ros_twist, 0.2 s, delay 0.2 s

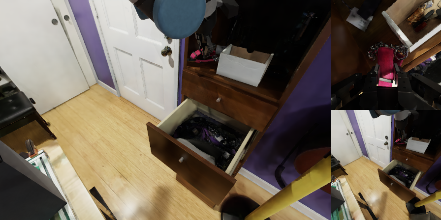R 676 -228 81, 44 6 -90, -53 -79 -31, 24. Camera 179 -479 334, 53 47 -71, 64 -77 -3

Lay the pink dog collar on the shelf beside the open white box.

twist: {linear: {x: 0.087, y: -0.001, z: -0.023}, angular: {x: 0.00, y: 0.00, z: 0.00}}
gripper: {position: 0.000}
